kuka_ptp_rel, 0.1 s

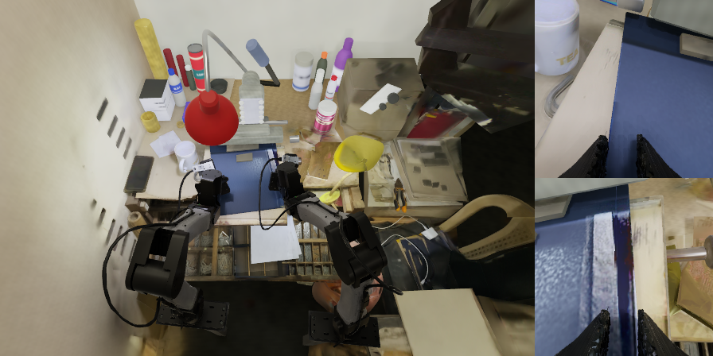R joints 30 109 65 12 10 21, 474 3 14, 81 25 -53, 15 -96 -21, 20. L joints -5 90 40 19 -16 -22, 430 234 15, 85 19 -50, 32 -93 19, 21. Camera -92 11 854, 54 3 -84, 9 -100 2

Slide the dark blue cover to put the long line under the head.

R: PTP_REL {A1 -0.21, A2 0.27, A3 0.45, A4 -0.23, A5 -0.29, A6 -0.13}
L: PTP_REL {A1 0.12, A2 0.38, A3 0.12, A4 0.53, A5 0.21, A6 0.14}
L: GRIP(20.0)
